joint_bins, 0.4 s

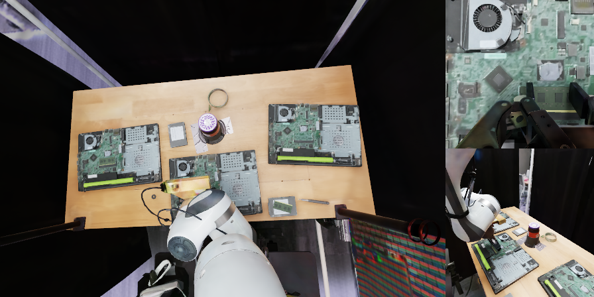R joints -15 20 32 -145 -120 168 -63, 396 198 40, 37 8 -92, 23 -97 1, 45. Camera 424 58 861, 16 10 -98, 13 -99 -8

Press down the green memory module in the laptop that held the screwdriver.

126 134 131 127 113 122 141 131
